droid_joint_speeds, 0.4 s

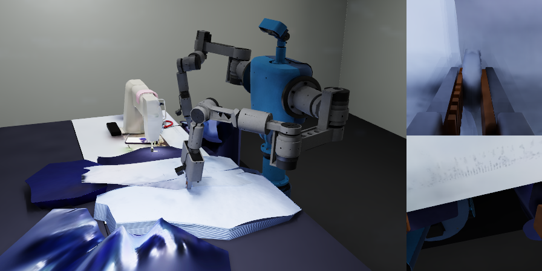R joints 7 34 -115 -77 -98 -106, 279 -347 105, -13 0 -99, -24 -97 3, 68. L joints -3 67 -72 -98 80 -44, 468 214 70, 6 -22 -97, -7 -97 22, 8. Camera 944 1677 822, -32 -88 -34, -94 34 0

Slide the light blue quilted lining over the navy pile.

[0.00, 0.00, 0.00, 0.00, 0.00, 0.00, 0.00, 0.01, 0.17, 0.17, -0.02, -0.02, 0.01, 1.00]
